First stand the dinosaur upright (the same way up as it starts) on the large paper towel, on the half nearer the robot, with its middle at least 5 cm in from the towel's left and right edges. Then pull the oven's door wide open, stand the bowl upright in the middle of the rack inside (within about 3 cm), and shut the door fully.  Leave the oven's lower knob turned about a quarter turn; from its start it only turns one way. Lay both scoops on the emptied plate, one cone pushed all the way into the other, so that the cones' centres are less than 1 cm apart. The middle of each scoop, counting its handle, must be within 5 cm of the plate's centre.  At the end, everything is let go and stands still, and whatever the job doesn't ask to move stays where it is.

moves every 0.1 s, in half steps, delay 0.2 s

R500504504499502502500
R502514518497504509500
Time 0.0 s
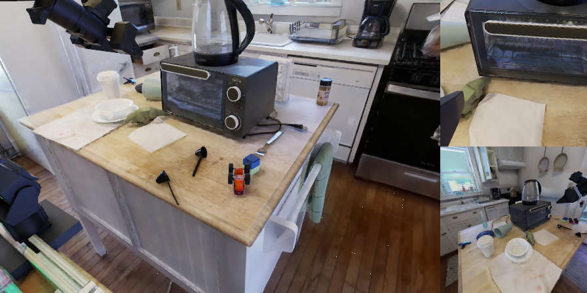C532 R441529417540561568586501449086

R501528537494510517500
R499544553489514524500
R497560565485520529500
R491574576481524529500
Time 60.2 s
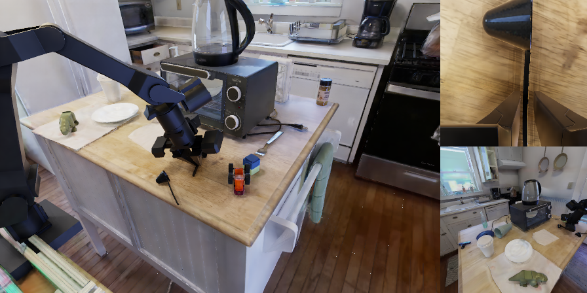C532 R483597387529594517593476473008

hold
hold
hold
hold
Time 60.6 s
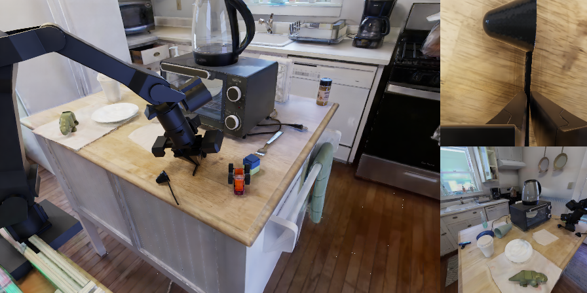C532 R483597387529594517594476474002

R498492499500500500505
R498482499
R500478500
R502476501
R502476501
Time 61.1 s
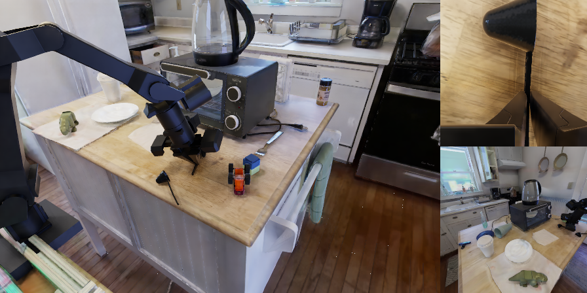C532 R482596387528595517594477474002

R502474501
R500474500
R500476500
R500484500
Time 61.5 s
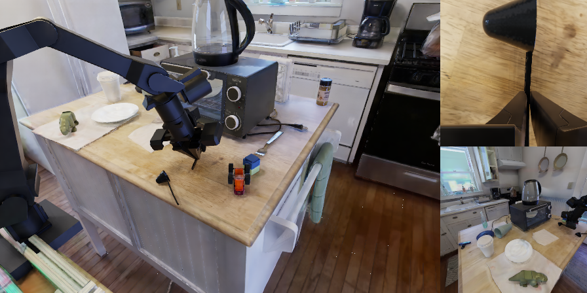C532 R482591387528594517594477474002

R502494501
hold
hold
hold
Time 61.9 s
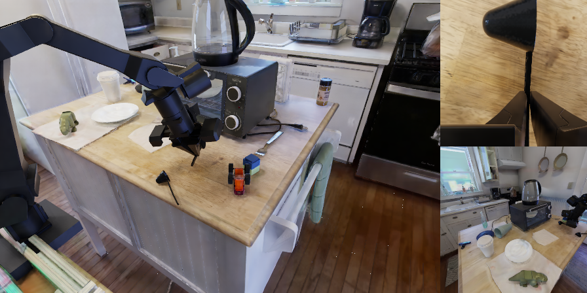C532 R483589387528594517594477474002

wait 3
R494494515501492498500
R476484553499472497500
R447470602496444494500
R416460639495422492500
R387454654495408490500
R361450651495402490500
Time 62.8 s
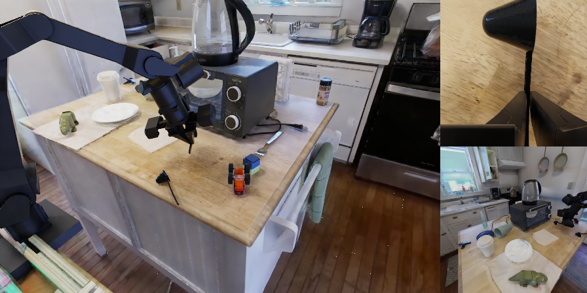C532 R474584405525594524596473506002

R348450633496404488500
R351456609498414489500
R376466575499432491500
R422478543500458494500
